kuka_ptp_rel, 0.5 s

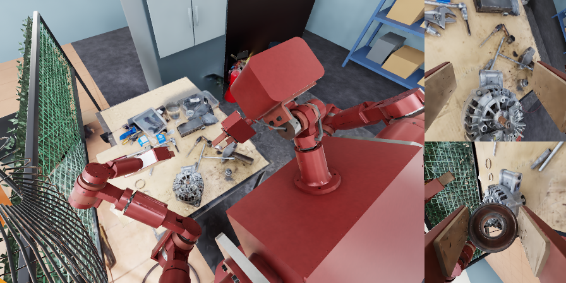R joints -25 71 66 -112 67 80 60, 390 -64 214, 18 81 -56, -18 -54 -82, 39. L joints 2 115 57 93 -2 -120 -152, 461 136 220, 27 -63 -73, -39 -76 51, 62. Camera 54 220 851, 46 -35 -81, -60 -80 0

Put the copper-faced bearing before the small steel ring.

R: PTP_REL {A1 -5.38, A2 2.64, A3 9.39, A4 -5.56, A5 3.04, A6 -0.57, A7 30.96}
R: GRIP(0.0)
L: PTP_REL {A1 4.25, A2 0.30, A3 -0.20, A4 -4.71, A5 -25.60, A6 1.49, A7 -5.57}
L: GRIP(62.2)
